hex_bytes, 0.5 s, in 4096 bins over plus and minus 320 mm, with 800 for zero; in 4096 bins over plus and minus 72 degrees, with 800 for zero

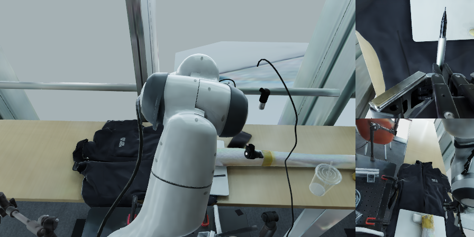R 14 861 798, -14 99 4, -12 3 -99, 9. Camera 978, 0 70 71, 100 0 0

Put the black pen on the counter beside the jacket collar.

47C9288268448007C4FF9
